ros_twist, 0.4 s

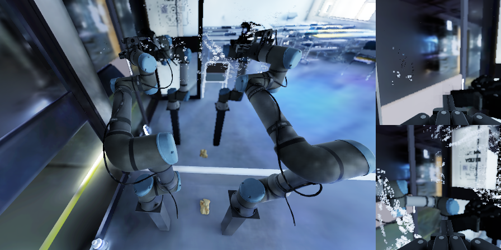R 531 -203 1491, 82 57 0, 57 -82 0, 0. L 532 425 1475, 77 64 0, 64 -77 0, 0. Camera -339 3 1685, 74 6 -67, 6 -100 -3

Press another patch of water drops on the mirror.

right_twist: {linear: {x: -0.026, y: -0.003, z: 0.019}, angular: {x: 0.00, y: 0.00, z: 0.00}}
right_gripper: {position: 0.000}
left_twist: {linear: {x: -0.032, y: -0.058, z: 0.007}, angular: {x: 0.00, y: 0.00, z: -0.20}}
left_gripper: {position: 0.000}
